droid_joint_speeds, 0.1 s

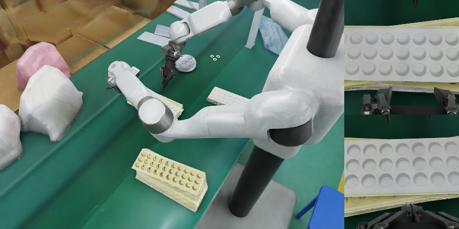R joints 27 57 -91 65 54 -19 -46, 588 -112 97, 5 38 -92, 99 -14 0, 0. L joints -7 -75 45 -43 -2 13 71, 609 32 98, -4 -39 -92, -99 12 -1, 63. Camera 32 686 1031, 34 -55 -76, -85 -53 0

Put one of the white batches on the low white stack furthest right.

[-0.02, 0.05, 0.00, -0.08, 0.00, 0.02, -0.03, 1.00, -0.02, -0.04, 0.00, 0.07, 0.00, -0.03, 0.03, 0.30]
